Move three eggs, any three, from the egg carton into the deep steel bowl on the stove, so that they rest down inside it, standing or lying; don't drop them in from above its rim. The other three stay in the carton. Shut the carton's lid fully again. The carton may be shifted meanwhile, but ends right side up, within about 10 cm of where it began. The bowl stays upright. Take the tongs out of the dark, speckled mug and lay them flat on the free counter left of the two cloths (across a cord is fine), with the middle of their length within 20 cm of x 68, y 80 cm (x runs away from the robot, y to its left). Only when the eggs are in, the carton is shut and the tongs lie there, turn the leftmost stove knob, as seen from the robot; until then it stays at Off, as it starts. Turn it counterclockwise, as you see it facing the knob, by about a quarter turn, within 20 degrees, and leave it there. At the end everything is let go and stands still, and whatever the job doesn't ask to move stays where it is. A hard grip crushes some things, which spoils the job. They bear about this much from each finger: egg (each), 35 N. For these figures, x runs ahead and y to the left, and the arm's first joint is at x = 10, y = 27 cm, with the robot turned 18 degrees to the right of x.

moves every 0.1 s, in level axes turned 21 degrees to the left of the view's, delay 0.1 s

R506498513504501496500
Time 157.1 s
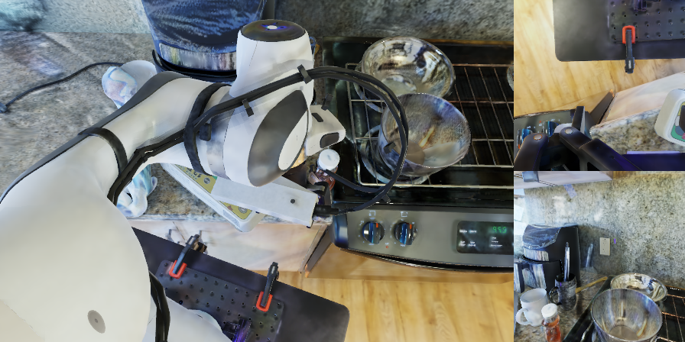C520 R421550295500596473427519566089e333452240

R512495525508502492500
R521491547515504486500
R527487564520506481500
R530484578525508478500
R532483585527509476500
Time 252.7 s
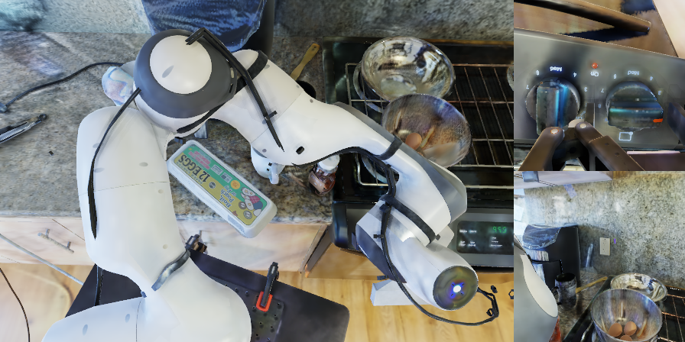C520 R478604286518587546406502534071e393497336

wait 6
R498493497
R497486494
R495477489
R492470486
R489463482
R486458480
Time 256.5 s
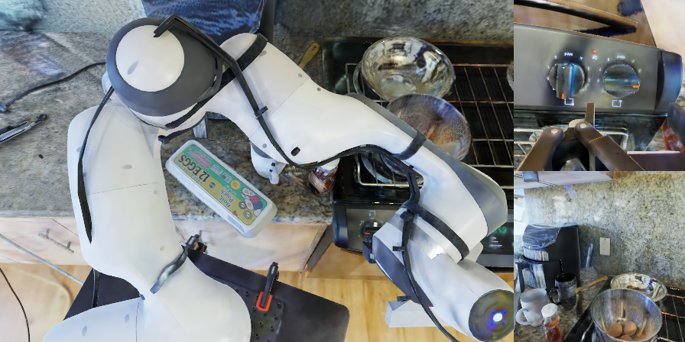C520 R474586277518586547406501534071e391489333

hold
hold
hold
hold
hold
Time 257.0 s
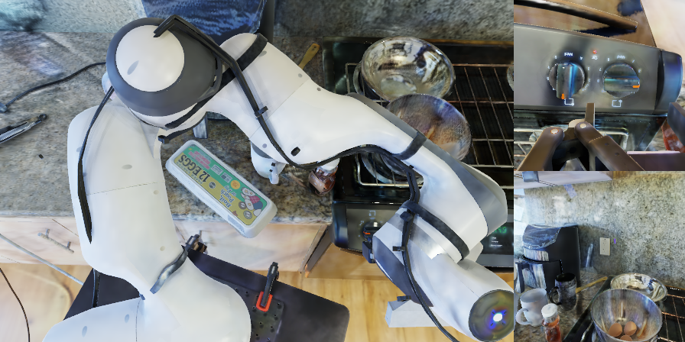C520 R474586277518586547406501534071e391489333

done
